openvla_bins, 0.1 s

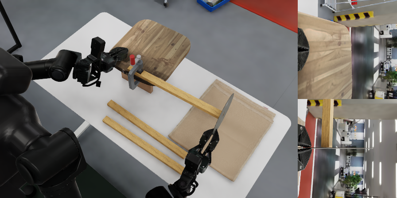R 250 125 1203, 53 -73 43, 85 43 -32, 2. L -103 -216 1404, 60 -44 67, 77 52 -35, 0. Camera 1270, -1 -54 -84

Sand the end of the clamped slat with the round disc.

128 132 135 128 128 128 0 128 128 128 128 128 128 0
